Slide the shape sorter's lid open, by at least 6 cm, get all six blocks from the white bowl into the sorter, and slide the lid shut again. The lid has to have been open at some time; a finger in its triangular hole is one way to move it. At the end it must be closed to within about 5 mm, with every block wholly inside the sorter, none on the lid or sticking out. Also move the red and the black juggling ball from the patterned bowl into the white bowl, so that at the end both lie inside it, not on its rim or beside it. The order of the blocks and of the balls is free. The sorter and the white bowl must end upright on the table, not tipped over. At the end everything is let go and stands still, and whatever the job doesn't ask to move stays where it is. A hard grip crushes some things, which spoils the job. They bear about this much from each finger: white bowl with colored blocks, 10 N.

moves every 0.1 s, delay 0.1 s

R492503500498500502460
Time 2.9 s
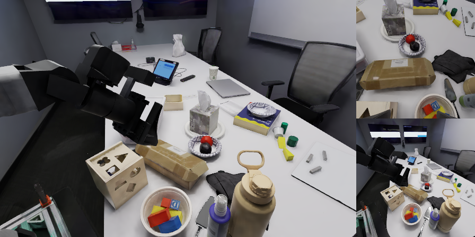C532 R477576346552568551572498431074

R485505500497500503460
R465512500493500507460
R448519497488501512468
R433526493484502516489
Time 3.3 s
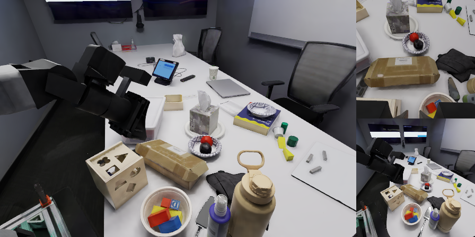C532 R468577349547572551575498434009

R426531489481504518500
R426532486479505518506
R428532485478506518506
R441529485480508515506
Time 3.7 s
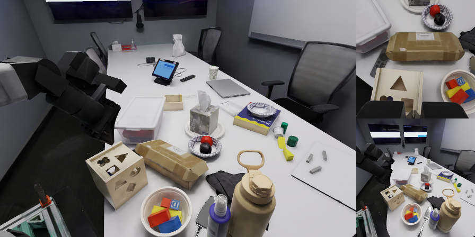C532 R446583349535584542578500437001

R452526485481508513505
R469519486486508509505
R481512489490507506505
R490508491493506503505
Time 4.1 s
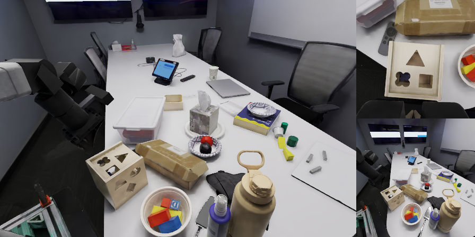C532 R431590347524593528576500435001

R493507493494504502505
R496506495495503501505
R497506495495502501505
R498505496495501501505
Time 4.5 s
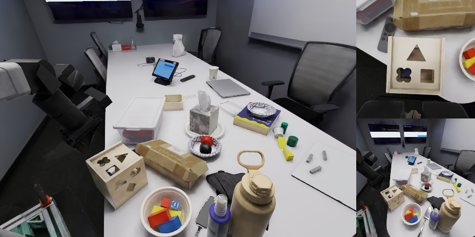C532 R429590346524594526574500433001

R499505496495501501505
R499505496496501500505
R499505496496501500505
R499505496496501500505
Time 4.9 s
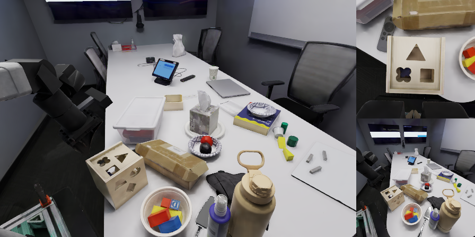C532 R429590346524594525574499433001

R499504497497500500505
R500502498498500500505
R500500499500500500505
R500500500500500500505
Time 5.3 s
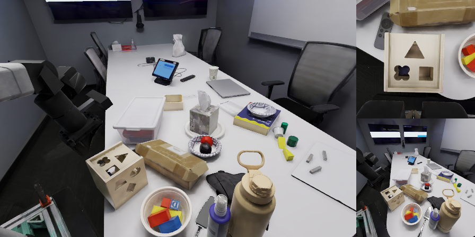C532 R429591345524595522574497432001

R500500500500500500505
R500500500500500500505
R504509505501500500505
R508518510501500500505
R514533517501500500505
R518546522500500500505
R515545520501499500505
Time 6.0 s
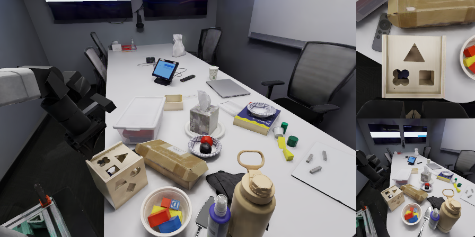C532 R431596347524595521573497431001

R510539518503498500505
R506528514505497500505
R504522512505498500505
R509514515504498500505
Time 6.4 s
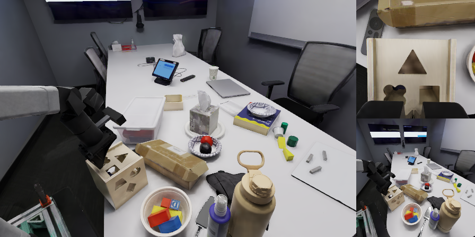C532 R434608350525595520572496431001

R514509519503498501505
R521506526503498501505
R525506530502498501505
R527506532501497501505
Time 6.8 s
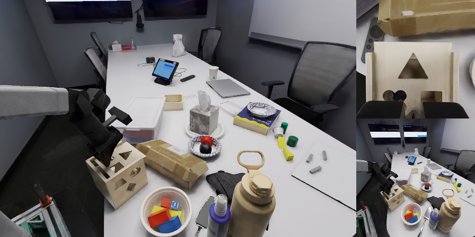C532 R438610355525594521572497430001

R527506532501497501505
R527506532501497501505
R527506531501497501505
R524506527500497501505
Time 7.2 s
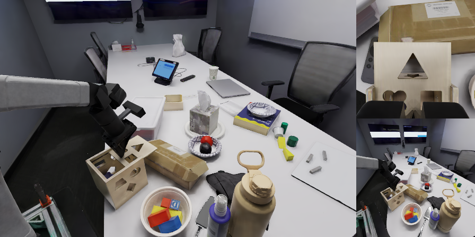C532 R447610365526594522571496430001

R520507523500496502505
R512507514499496502505
R505507507499497503505
R500495501499497503505
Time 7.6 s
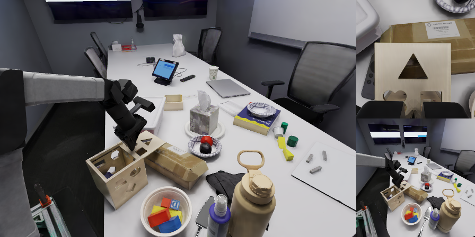C532 R454610372527594523572496430001

R500483500500498502505
R507477487495508500505
R515475474490519498505
R524484454483533496505
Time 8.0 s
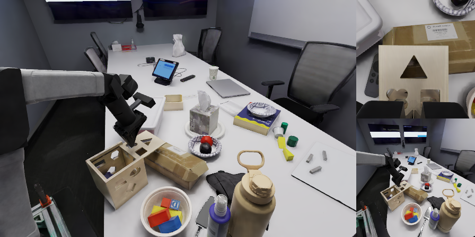C532 R455603372528594520569495427001

R532495438477544494505
R534507428473550493505
R534511425471553493505
R534514424474549492505
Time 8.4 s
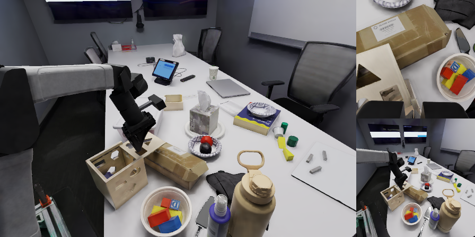C532 R466602355535593484529474408001

R536515424477544492505
R531515432481536492505
R526517441483530493505
R515516460487521496505
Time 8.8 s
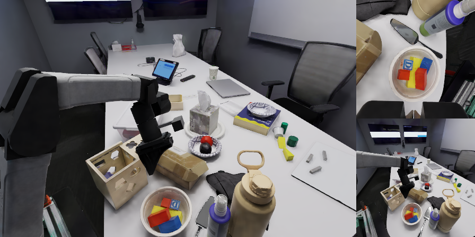C532 R477605336529585456491457410001

R509513474491514497505
R503509485495507498505
R501506490497504499505
R499505493498502500505
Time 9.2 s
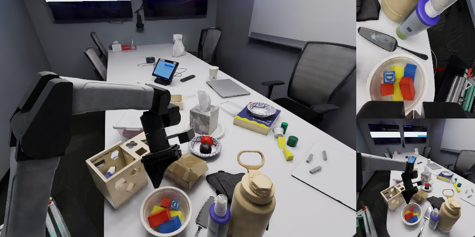C532 R480608329525580445476450417001

R500504495498501501505
R499504495498501501505
R499504495498501501505
R499504495498501501505
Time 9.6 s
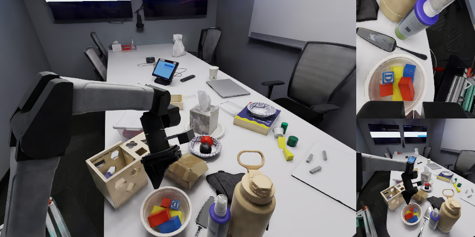C532 R480608328525579445476450417001

R500503496499501501505
R500502498499500501505
R500501500500500500505
R500501500500500500505
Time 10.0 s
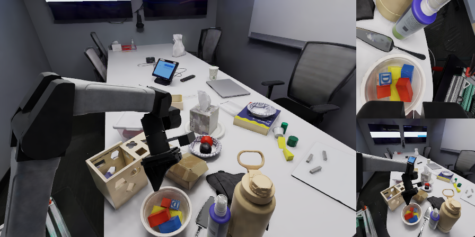C532 R480609327524579444475449418001

R500501501500500500505
R500500501500500500505
R500500501500500500505
R500499501500500500505
R500499501500500500505
R500499501501500500505
R505508503498499501536
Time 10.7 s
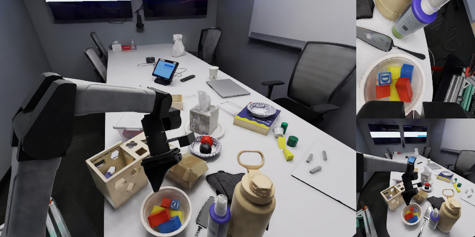C532 R480609327524579443475448418001

R510517505496499503536
R517529509492498505523
R522535510491498505500
R519533502490497507500
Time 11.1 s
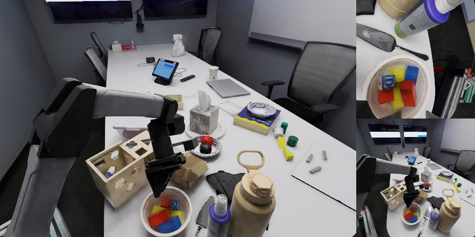C532 R482617329521576439478442421038

R512527491490497509500
R504518483492497509500
R500512480495498507500
R498508482498498504500
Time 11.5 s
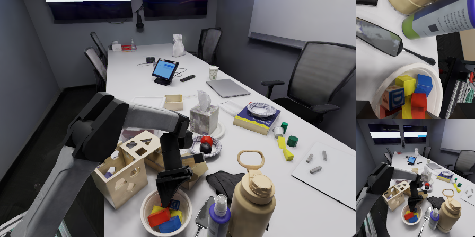C532 R485627325514571431484432428037

R497509485499498502500
R501504494
R505499501503498498500
R506498504504498497500
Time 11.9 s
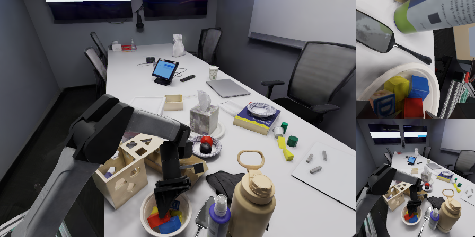C532 R483630321512568428488429431037

R506498504504499497500
R506498504504499497500
R506498504504499497500
R505498504504499497500
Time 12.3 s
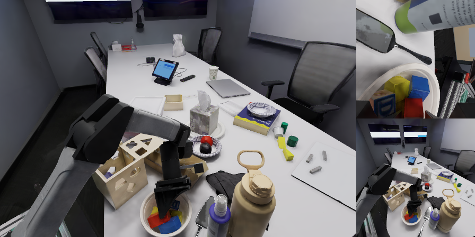C532 R483630321512568428489429431037

R505498503504500497500
R504498503503500498500
R502498502
R500498501
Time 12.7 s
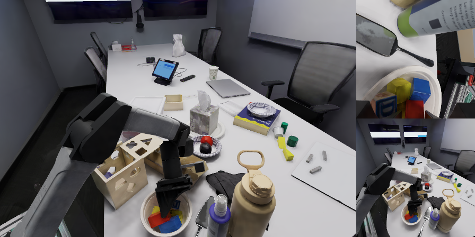C532 R484630322514570430487432428037

R499498500
R499498500
R499498500
R499498500
R499498500
R499498500
R499498500
R499498500
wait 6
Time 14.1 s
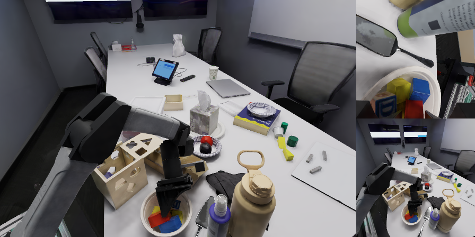C532 R484629322515570430487432428037

hold
hold
R499501500500500500482
R500501501500500500482
R500501500500500500492
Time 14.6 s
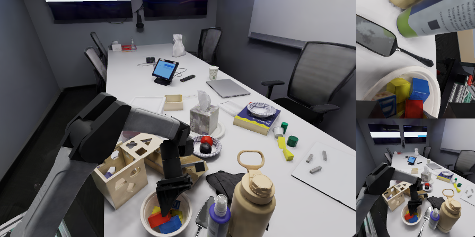C532 R484629322514570430487431428026

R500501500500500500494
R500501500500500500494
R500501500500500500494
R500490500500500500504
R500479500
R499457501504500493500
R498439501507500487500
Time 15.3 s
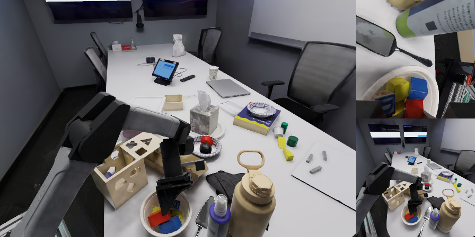C532 R485626322515571431486433427026

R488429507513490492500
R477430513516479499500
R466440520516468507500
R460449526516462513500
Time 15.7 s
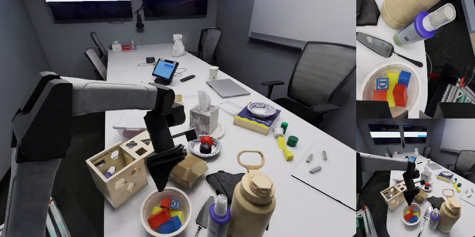C532 R481599327533581451492451413021

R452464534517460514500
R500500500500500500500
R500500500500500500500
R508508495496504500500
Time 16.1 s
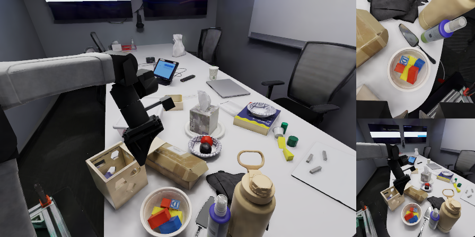C532 R473589333538588470514462408018

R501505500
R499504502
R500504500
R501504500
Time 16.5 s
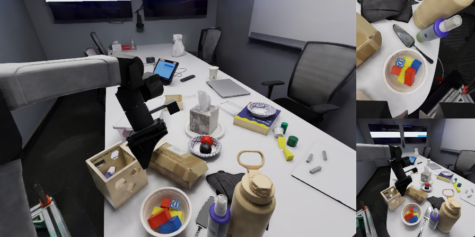C532 R474590332537587468511462408018

R501504500
R504513497496505500519
R507522494495511500519
R511539489492522500509
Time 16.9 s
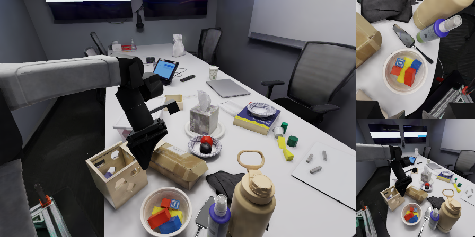C532 R475591332537587467510461409040

R515552485490531500500
R515553483490533499500
R513547484492531498500
R508531489495522497500
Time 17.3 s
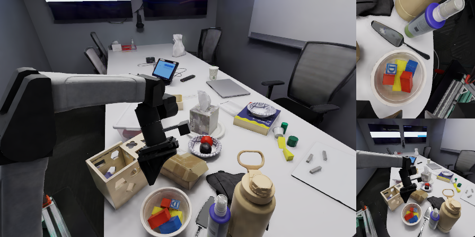C532 R479605328523583450486452413036

R505519493497515497500
R502512495498509497500
R501509496498506498500
R500509495497504499500
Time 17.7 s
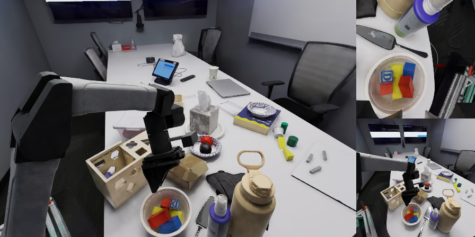C532 R480608328521583447476452416036

R500508495497503500500
R500508495497503500500
R500508495497503501500
R500508496498502501500
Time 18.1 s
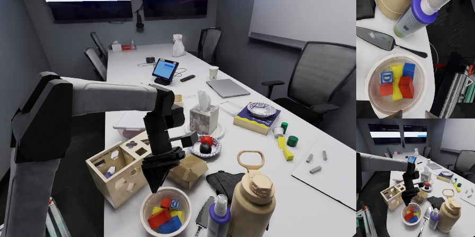C532 R480608328521582447474452416036

R500506497
R500502498
hold
hold
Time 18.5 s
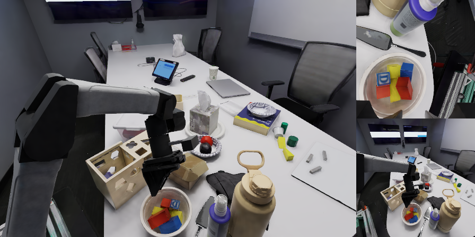C532 R480610326519581445474450418036

hold
R506508503499500502500
R512517505498501504500
R519528508497501507500
R524533510497500509500
R516530503497499512500
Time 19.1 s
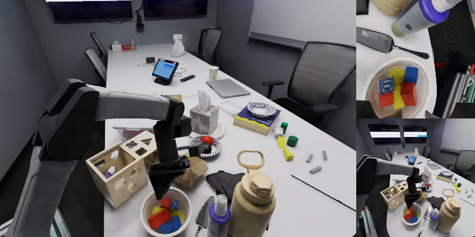C532 R484617327514580441474446420036

R506526496496499514500
R495518489497499512500
R490514488498498510500
R489510490500498507500
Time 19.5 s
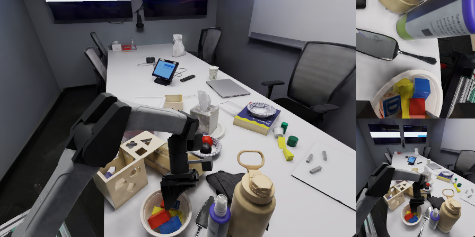C532 R486627324505576436479438425036

R490510492502498505500
R496505498503499502500
R500501503504499500500
R502496507505499499500
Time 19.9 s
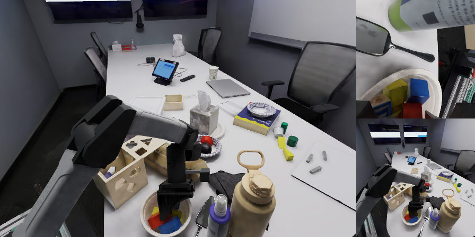C532 R483630320501574433483434426036

R502496507505499499500
R502496507505499499500
R502496507505499499500
R502496507505500499500
R501496506504500499500
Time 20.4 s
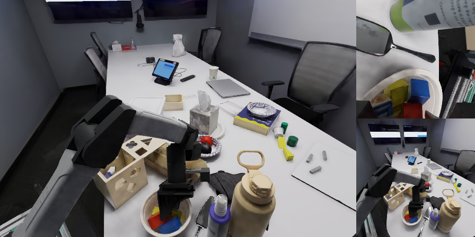C532 R483630321502575434484435425036

R500496503
R499497500
R499498499
R498499499
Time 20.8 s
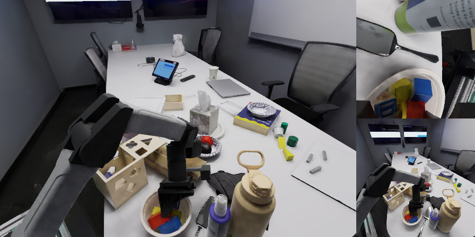C532 R484630322503578437483438423036

R498499498
R499499498
R499499498
R499499498
R499499498
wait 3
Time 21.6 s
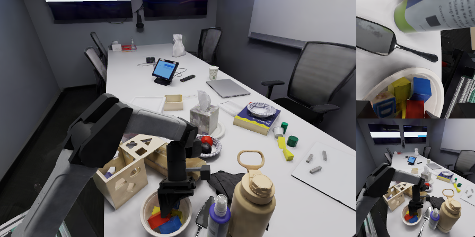C532 R484630322502577437483438423036

hold
hold
R500500500500500499482
R500500500500500499482
R500500500500500499492
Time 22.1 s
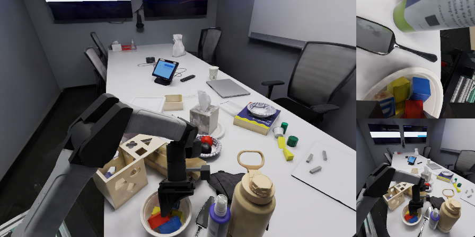C532 R484629322502577436484438424026

R501501500500500499494
R501501500500500499494
R501500501500500499494
R501489500500500499504
R501478500
R501456501504500493500
R501436502508500486500
